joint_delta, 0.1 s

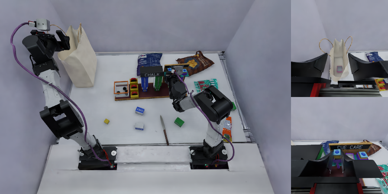R joints 33 110 43 78 30 -5, 452 -109 185, 99 5 15, 5 -100 -2, 24. L joints 28 93 89 4 30 0, 488 466 405, 100 -4 0, -4 -100 0, 74. Camera -171 40 954, 49 0 -87, -1 -100 0

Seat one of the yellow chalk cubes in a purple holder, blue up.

R503494496492504499486 L500500500500500500499
